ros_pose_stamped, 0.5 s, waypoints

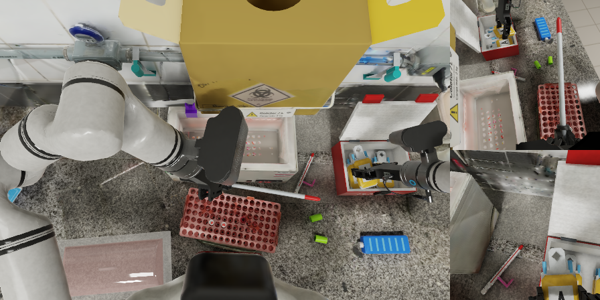R 315 -361 129, 28 19 -94, 28 -95 -11, 50. L 246 9 295, -8 -39 -92, -98 20 0, 8. Camera 149 5 845, 29 0 -96, 1 -100 0
right_pose: {position: {x: 0.3153, y: -0.3606, z: 0.1294}, orientation: {x: -0.977, y: -0.130, z: -0.152, w: 0.076}}
right_gripper: {position: 0.0499}
left_pose: {position: {x: 0.2461, y: 0.0086, z: 0.2955}, orientation: {x: 0.618, y: -0.759, z: 0.129, w: 0.157}}
left_gripper: {position: 0.0077}

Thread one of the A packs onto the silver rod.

right_pose: {position: {x: 0.2861, y: -0.3235, z: 0.1718}, orientation: {x: -0.919, y: -0.234, z: -0.260, w: 0.181}}
right_gripper: {position: 0.0078}
left_pose: {position: {x: 0.2460, y: 0.0086, z: 0.2955}, orientation: {x: 0.617, y: -0.760, z: 0.130, w: 0.158}}
left_gripper: {position: 0.0000}
